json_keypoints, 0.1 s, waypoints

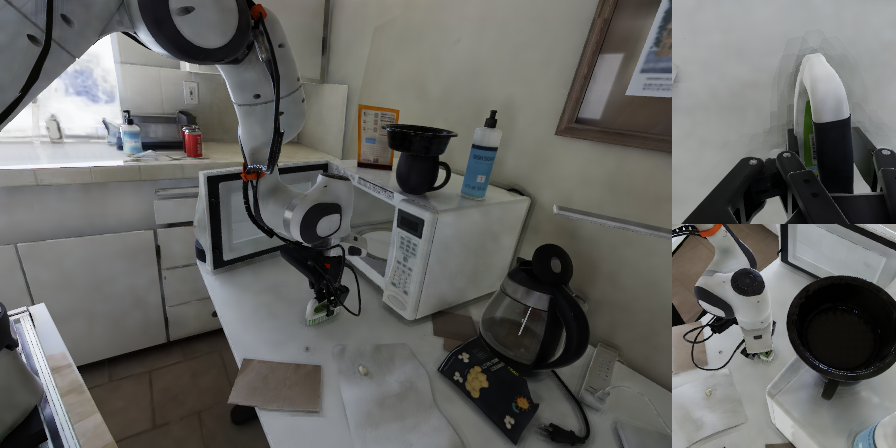R 595 -61 24, 1 0 -100, 14 99 0, 42. Camera 66 -518 540, 71 60 -38, 67 -74 9
{"arm": {"points": [593.5, -61.0, 144.0, 590.8, -92.0, 24.0, 599.5, -30.3, 24.0]}}

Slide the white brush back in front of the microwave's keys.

{"arm": {"points": [605.6, 6.4, 142.2, 605.8, -25.3, 22.3, 605.3, 37.6, 22.1]}}
